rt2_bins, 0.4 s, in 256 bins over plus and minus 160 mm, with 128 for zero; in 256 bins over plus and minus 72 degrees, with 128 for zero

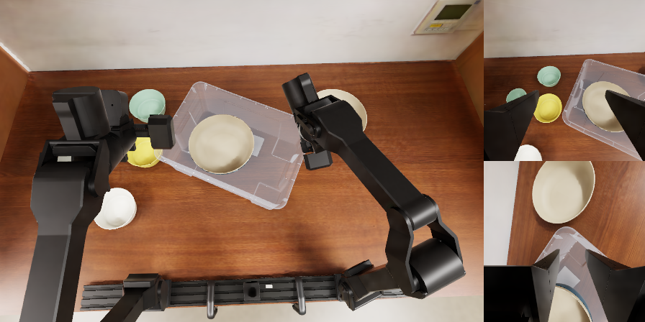R 385 -155 187, 44 -20 -88, -89 -22 -40, 32. L 354 241 315, 77 -1 -64, -3 -100 -2, 85. Camera 66 28 794, 36 -1 -93, -3 -100 0

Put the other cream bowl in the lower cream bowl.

0 128 114 135 128 125 121 161 128 128 128 128 128 128 2
